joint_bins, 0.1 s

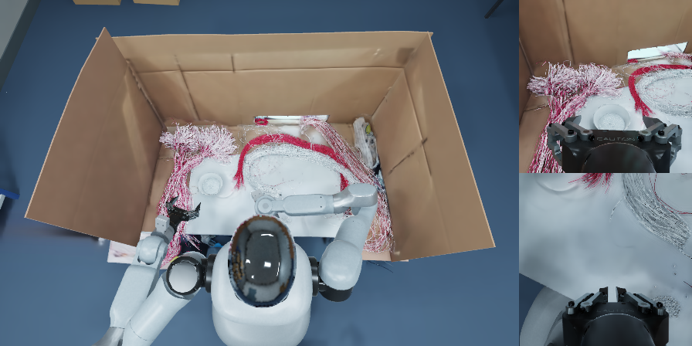R joints -1 63 -69 115 135 -23 77, 260 5 59, 5 4 -100, 43 -90 -2, 14. L joints 133 -52 -71 -137 -45 17 9, 305 319 229, 79 -22 -56, -28 -96 -1, 101. Camera -17 3 1393, 36 1 -93, 3 -100 0

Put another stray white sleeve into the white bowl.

132 125 118 129 126 132 122 36 128 128 128 128 128 128 128 255
